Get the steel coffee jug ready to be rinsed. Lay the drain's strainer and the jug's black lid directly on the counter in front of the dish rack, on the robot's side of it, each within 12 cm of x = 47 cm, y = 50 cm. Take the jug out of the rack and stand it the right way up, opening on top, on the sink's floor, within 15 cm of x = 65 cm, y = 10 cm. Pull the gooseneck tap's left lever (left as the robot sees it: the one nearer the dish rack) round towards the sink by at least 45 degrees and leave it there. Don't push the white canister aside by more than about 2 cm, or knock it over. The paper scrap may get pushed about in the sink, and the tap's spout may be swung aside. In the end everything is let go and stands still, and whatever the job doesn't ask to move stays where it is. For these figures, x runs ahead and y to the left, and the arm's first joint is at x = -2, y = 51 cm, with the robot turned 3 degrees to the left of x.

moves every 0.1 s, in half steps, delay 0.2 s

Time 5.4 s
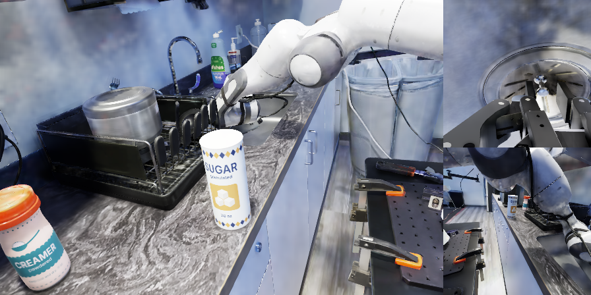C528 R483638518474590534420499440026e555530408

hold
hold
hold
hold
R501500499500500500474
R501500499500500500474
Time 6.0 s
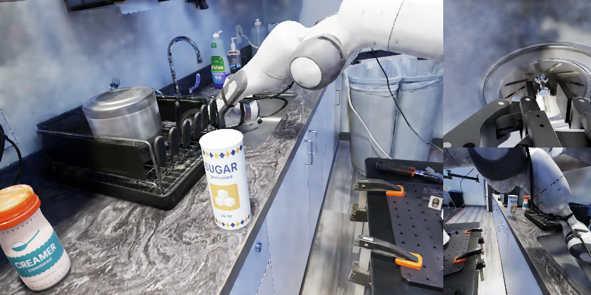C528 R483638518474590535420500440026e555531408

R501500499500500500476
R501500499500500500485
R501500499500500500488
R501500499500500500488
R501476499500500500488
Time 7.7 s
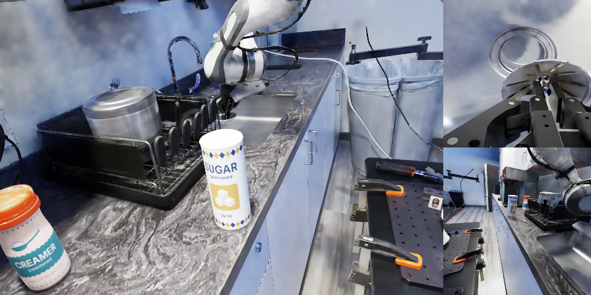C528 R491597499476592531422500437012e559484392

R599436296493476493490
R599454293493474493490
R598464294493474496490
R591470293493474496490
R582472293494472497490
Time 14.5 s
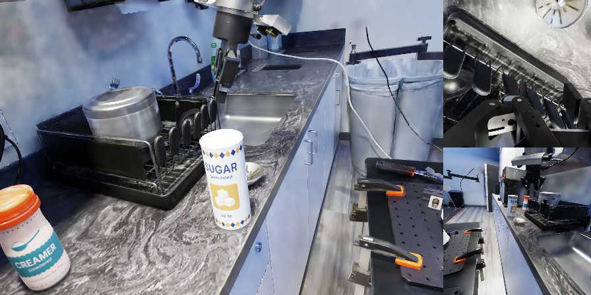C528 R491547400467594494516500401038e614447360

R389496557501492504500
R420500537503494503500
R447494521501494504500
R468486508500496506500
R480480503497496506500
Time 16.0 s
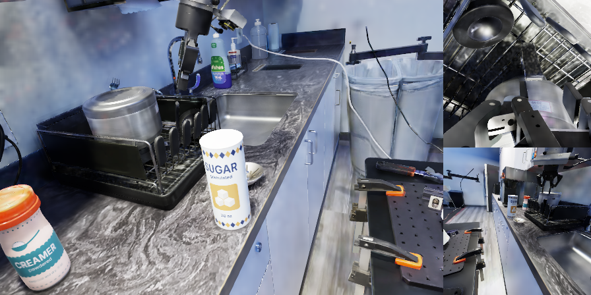C528 R471542411463593492521500402038e594449360

R490522502
R479544502
R469562503
R461574506
R458572509507500501500
R456568508507500501500
R461558506506502503500
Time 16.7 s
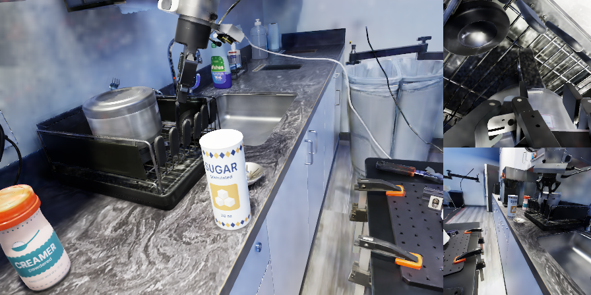C528 R468552410464593489522497402038e587451359

R463552506506502503500
R472532509506502503500
R479516510
R485504510
R487496510
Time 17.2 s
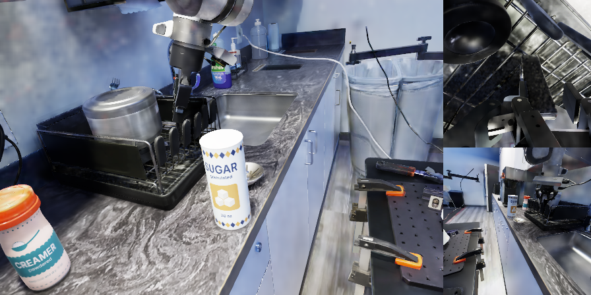C528 R464561409465593491522498403038e579453358

R490496510
R493498507
R497500506
hold
hold
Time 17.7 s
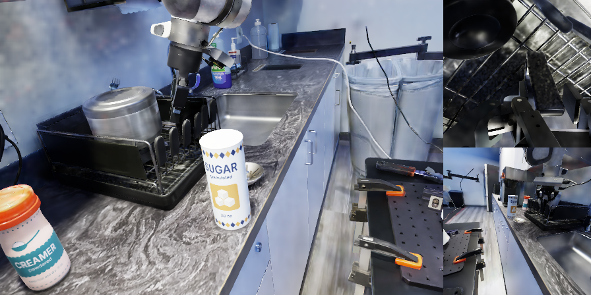C528 R462561410464593492522500402038e578454358

hold
hold
hold
R501502499500500500462
R501502499500500500462
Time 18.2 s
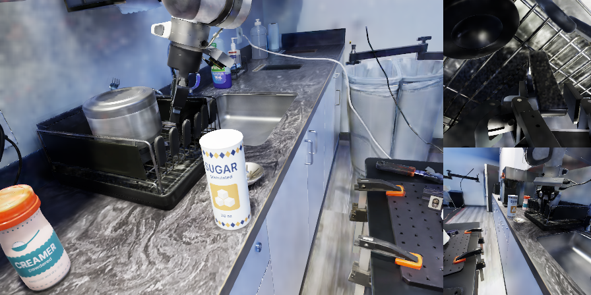C528 R462561411464593492522501402038e578454359

R501502499500500500464
R501500499500500500473
R501500499500500500476
R501500499500500500476
R497474503500500500476
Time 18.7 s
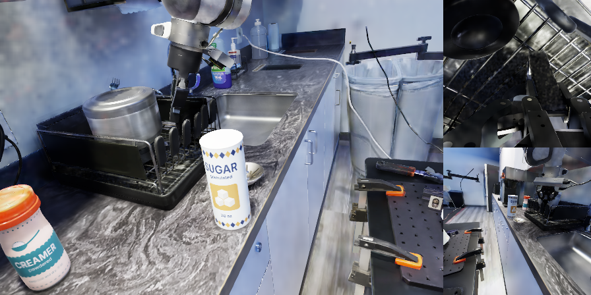C528 R462561411464593493522501402023e578454359

R490446507
R472396515499500504490
R452350521496500507490
R433316524493502516490
R418302524492502526490
R425300520488502536490
R437304517485502541490
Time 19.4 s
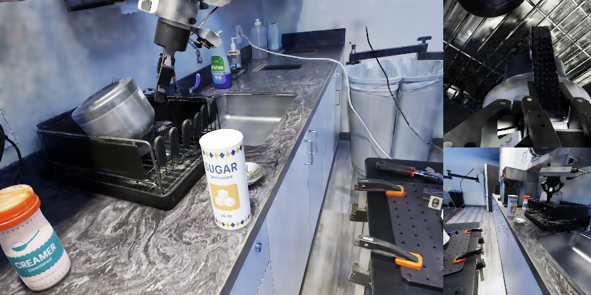C528 R452541414456589492523502403023e579454360

R472308518487500537490
R499298521491498533490
R543306533496486516490
R583326546503472500490
R622374575512460479490
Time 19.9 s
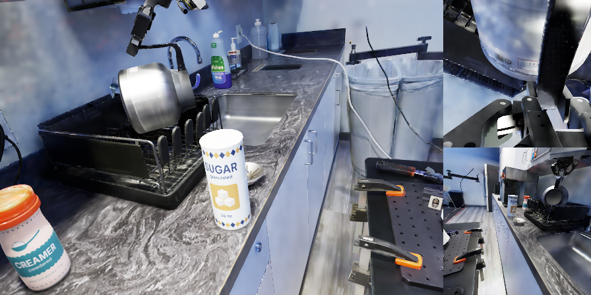C528 R445514419440579488521502402024e583452362

R646414602523452464490
R654442617529448456490
R650456622532446453490
R638470627534446453490
R630478633536444451490
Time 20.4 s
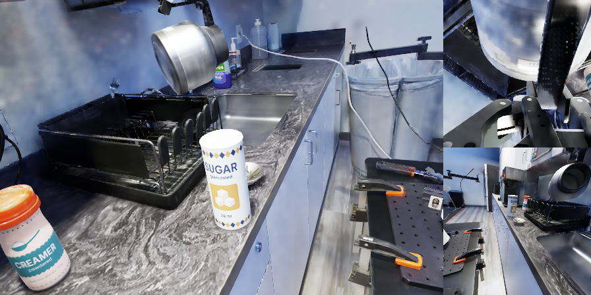C528 R469502433457588481547504412024e587452366

R615496643537444455490
R605508651537442458490
R585530657536444465490
R571544660536444471490
R555556659533446477490
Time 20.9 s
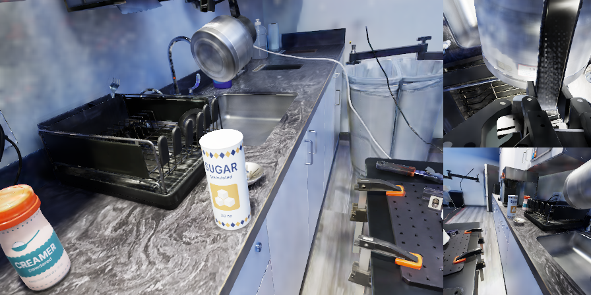C528 R492506458486599490577504436024e579458375

R543562663532448484490
R533562665534450488490
R532562666532450489490
R527560662531450491490
R527560659531450491490
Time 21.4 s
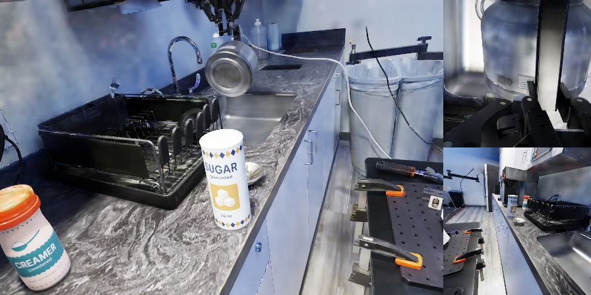C528 R501526486498600505594503467024e571466384

R523562649530456492490
R521562640527460492490
R518564623523468494490
R513566610520474494490
R512564595517480497490
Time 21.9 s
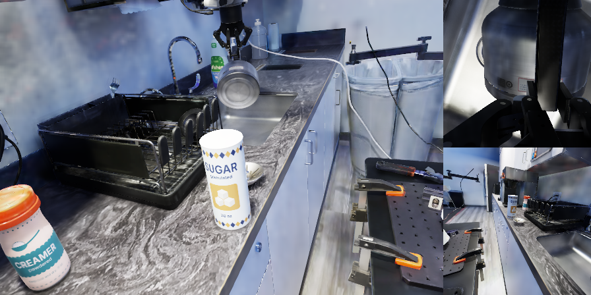C528 R507550513498598518600502498023e568478396

R507564582516486498490e508554552
R504562571511490500490e512550551
R506558564511494500490
R505542558510498501490
R502528552511498500490
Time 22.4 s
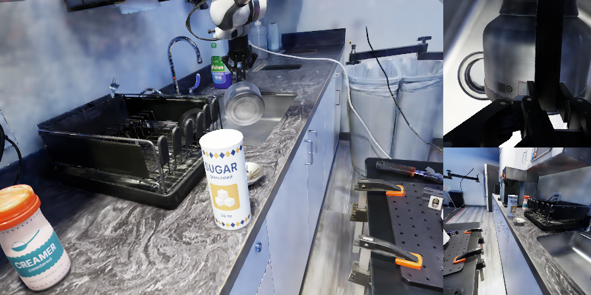C528 R511574525498598521600500507023e567489405

R497496541510498498490
R491470533508498500490e510512515
R488452527508498500490e513500510
R489446523508500500490
R495448523508502500490
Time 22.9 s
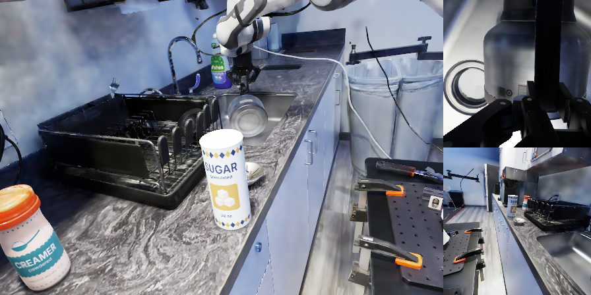C528 R512584528498597522600500508023e568495409

R495448520508504500490
R496456516506504500490
R497468506
R501484499
R504494493
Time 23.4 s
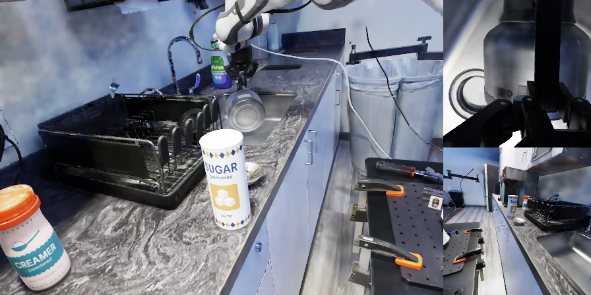C528 R511579532497596526600500509023e569495410

R505500491
R504502493
R503502494
R501500496
hold
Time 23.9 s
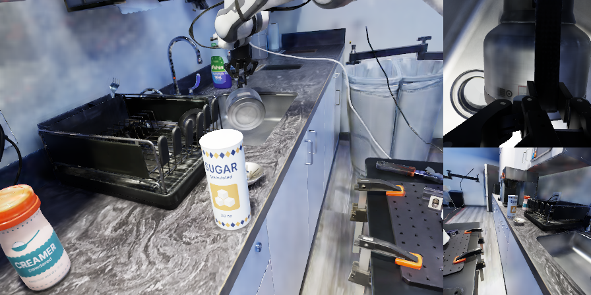C528 R511577532498597526600500508023e569495410

hold
R501508496
R501518493500502500490
R501526493
R501530493501504501490
R499532496503504500490
R496532499504504501490e509500505
R494532500506504500490e509502508
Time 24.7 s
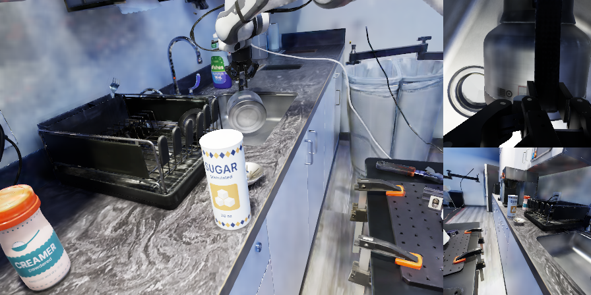C528 R512580530499597524600500507023e569495410

R493532502506504503490
R497532497504504504490
R497532492504504504490
R499532472
R499532452
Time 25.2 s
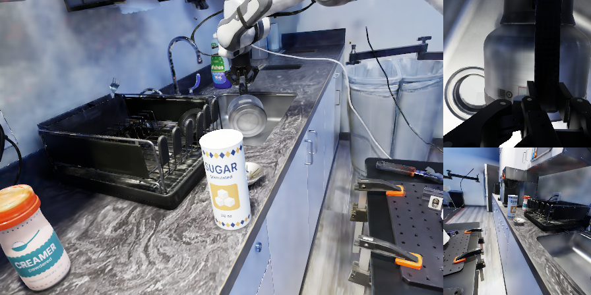C528 R512584529500597525600499504023e570494411

R499534432
R498536415
R502542397
R509546387e510428452
R516556379497502497490e512430453
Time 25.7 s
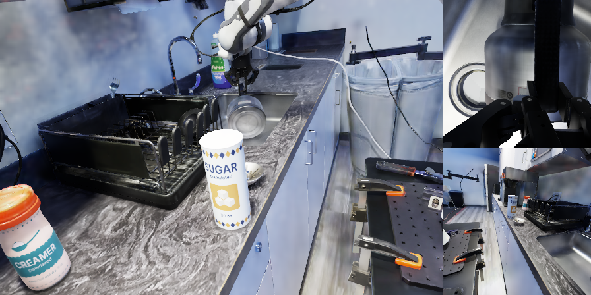C528 R510584523498596528600501503023e571487407

R520564375
R523572372
R524580368496502499490
R524590368
R526598372
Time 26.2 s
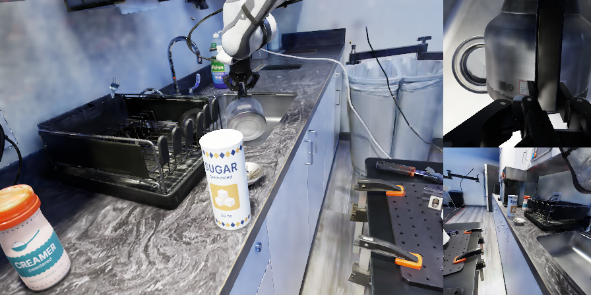C528 R509584509498596529600501504023e572477399

R529606381
R532610392
R534618407499504496490
R534618422
R530614440
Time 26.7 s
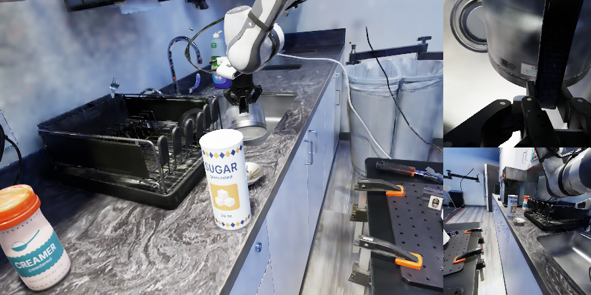C528 R509593488498596528600501504024e573470392

R523612453504502499490
R521606470
R519602480
R517594488
R515588495506502500490
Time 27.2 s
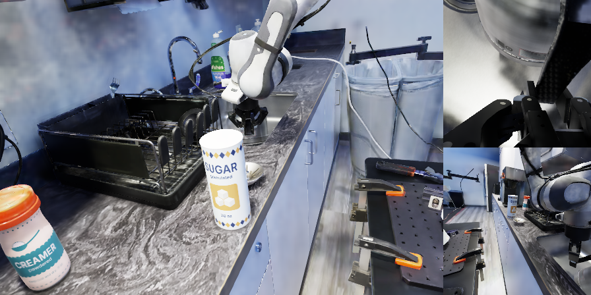C528 R511610475498596527600501504023e568473391

R514568503506502500490
R516550507506502497490
R517536511
R516528512
R516528512
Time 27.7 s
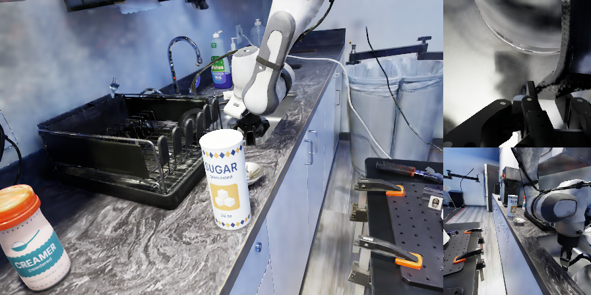C528 R511617473498596528600501504023e565477392

R516528512
R514526511
R510520507
R504512504
R500504503
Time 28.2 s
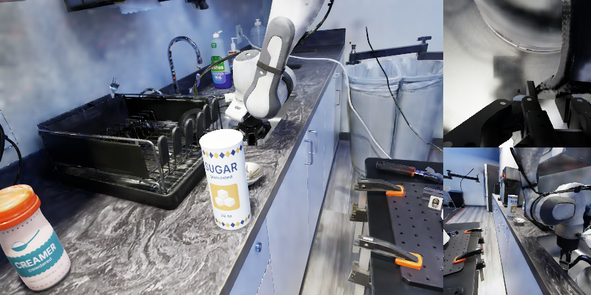C528 R513620474499596529600500503023e563478391

R497498503
R497496503
R497496503
R496496501
R496496501
R497496500
R497496500
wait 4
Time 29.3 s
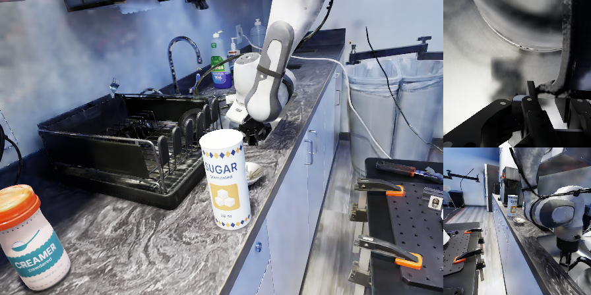C528 R513621475500595530600500503023e562479392

hold
R500498497499500501520
R500498497499500501520
R500500497499500501520
R503500494497500500514
R507504493497500500506
R508504491
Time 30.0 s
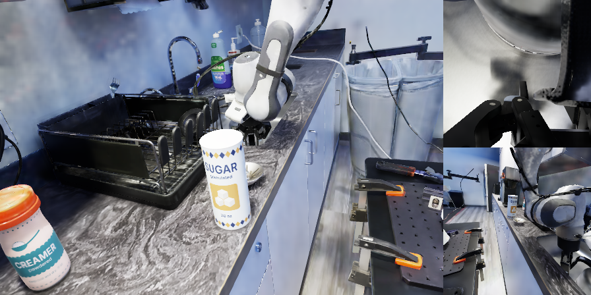C528 R512620475499595530600500503044e562479392

R507504493
R505504491
R505502491
R503500494
R503498497
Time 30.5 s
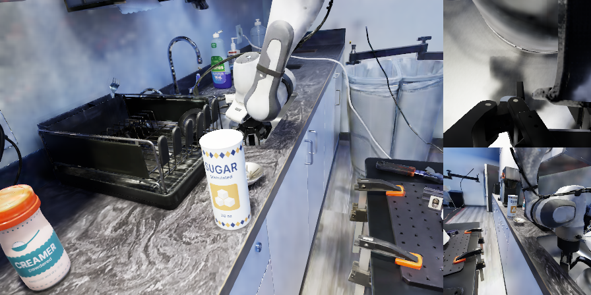C528 R512621475499596530600500502044e562479392

hold
hold
hold
R500478486
R499458472
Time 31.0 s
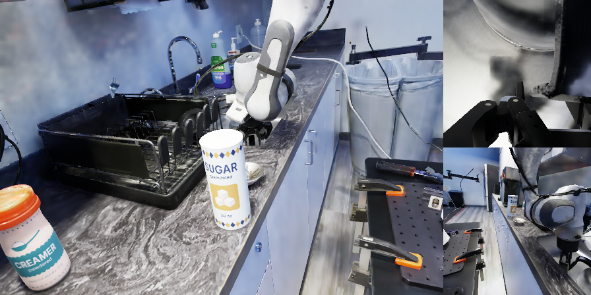C528 R513621474499596529600500503044e563478391

R494426458499504501500
R489400448494508503500
R467384460486524512500
R447378477478540520500
R431382500472550529500
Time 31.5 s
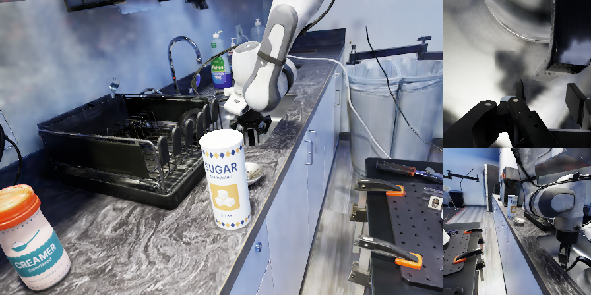C528 R511612470498596527600502501044e567472388

R421392519471552533500
R410410539474550539500
R398426549480548544500
R387446557485542550500
R381460560491538555500
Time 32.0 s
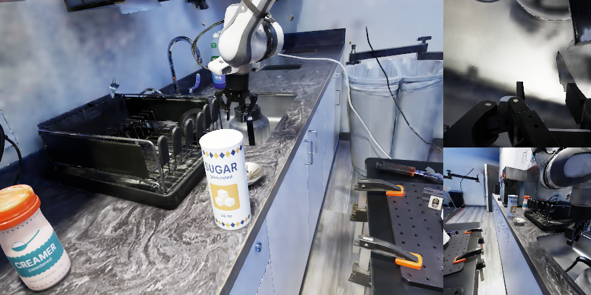C528 R496587469480597512592523469044e576465386

R371476570500534558500
R369490579507530562500
R362500586510528562500
R356504592510526562500
R355508596510522559500
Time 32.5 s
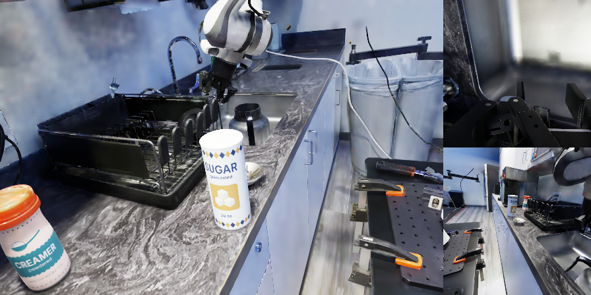C528 R477577476451586515572550452044e577468392

R355512599508520558500e493660632
R362516600507518554500e490678626
R369522602505516549500
R390528597505516541500
R408534587505514535500
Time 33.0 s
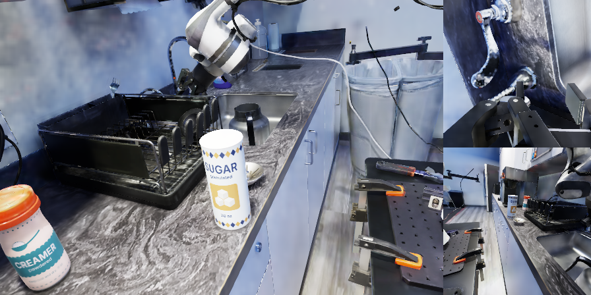C528 R451573484426563523547573450044e577484409

R441536568503514523500e472632537
R466536553503512514500
R484534540502512507500
R492530528499510504500
R495524520499508501500
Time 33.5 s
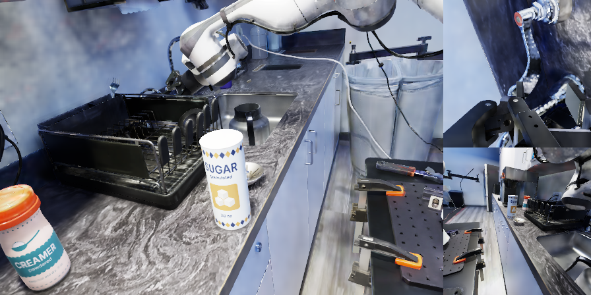C528 R438573493417550526533581451044e575504418

R493524516499508501500
R495526511499508501500
R494522506
R493514502
R494504500
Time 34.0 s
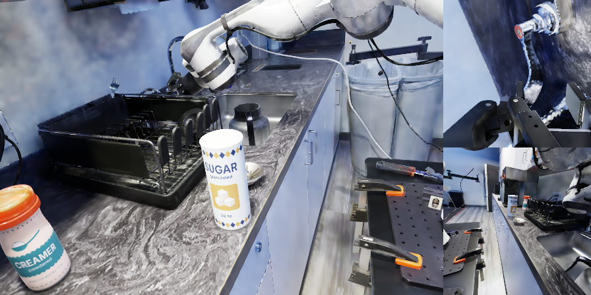C528 R438576496417549529530581450044e574507419

R499494501
R501492501
R503494500
R503498497
R504500496
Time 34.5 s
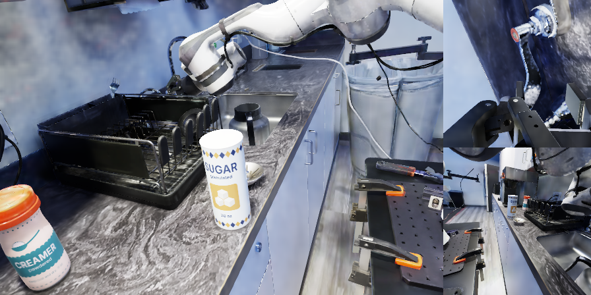C528 R437577497418548530529581449044e573510419

R504500496
R504500496
R504500496
R504500496
R504500496
R504500496
R504500496
R503500497
R504500499
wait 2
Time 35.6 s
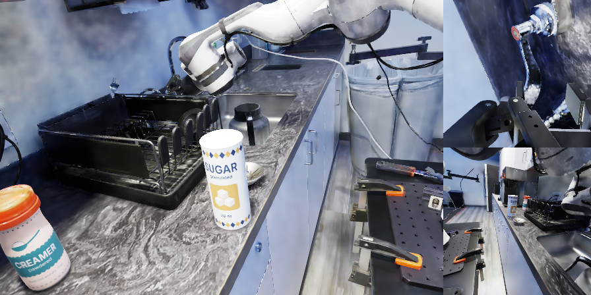C528 R437577496418548530529581450044e573509419

hold
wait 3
R482508507
R464516515
R444526524
R426530531
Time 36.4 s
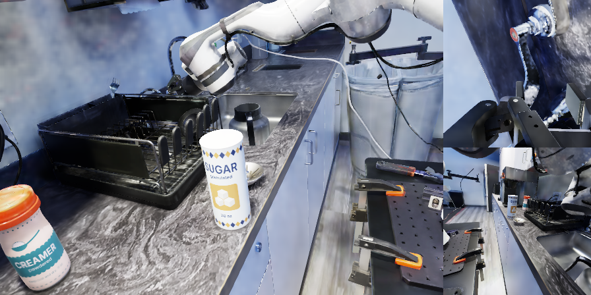C528 R437578496418549529531581450044e571510418

R419534533
R419538533
R431538531
R444538529
R462528525
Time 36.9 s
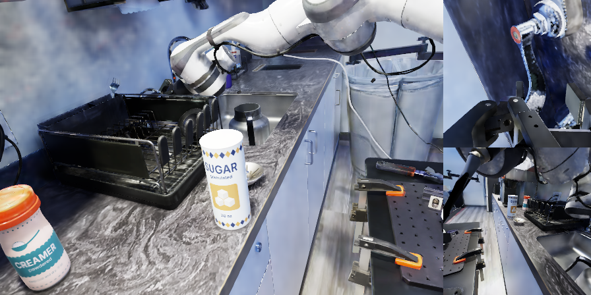C528 R428581499418551528532580449044e562517413

R476520522
R485514516
R490510513
R492510509
R493512507
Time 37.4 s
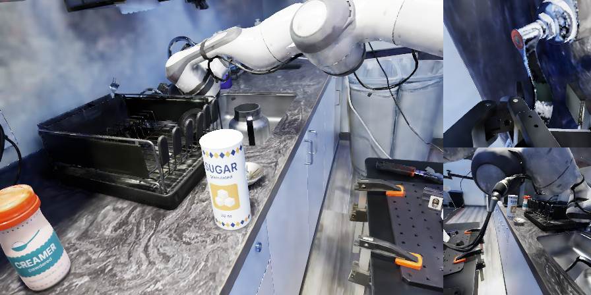C528 R423584501418549529531581449044e556527408

R495508509
R499496516
R500494514
R502490513
R503488511
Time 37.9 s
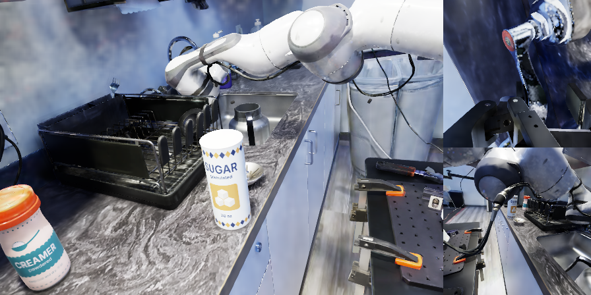C528 R422587501418549529530581449044e554532406

R503488508
R503488506
R501492501
R500496500
hold
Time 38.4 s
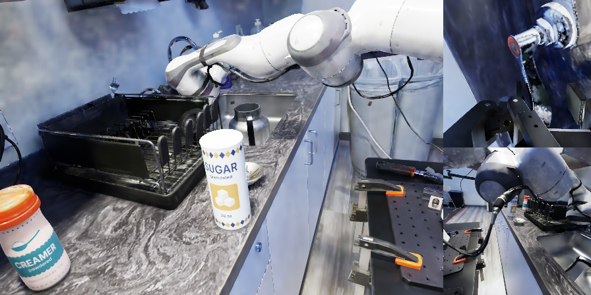C528 R422586502418548530530581450044e554533406

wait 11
R503512497
R506522497
R513528493497496500500
R520530491496492501500
R528522491494486503500
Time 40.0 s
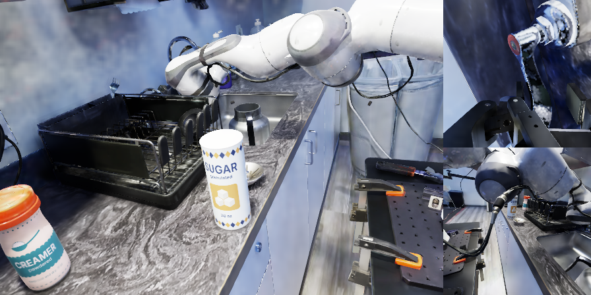C528 R422586502418549529530581449044e554532406

R539522488493482504500
R548522488490478504500
R554522490489476503500
R556522493487476504500
R557522499487478504500
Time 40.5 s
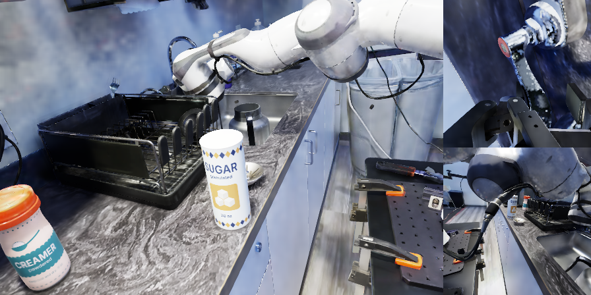C528 R425586500414547520531580448044e560529412

R555522503489478506500
R553520509490480504500
R543508508493486504500
R531498505497490503500e539500523
R530484498499498501500e549478527
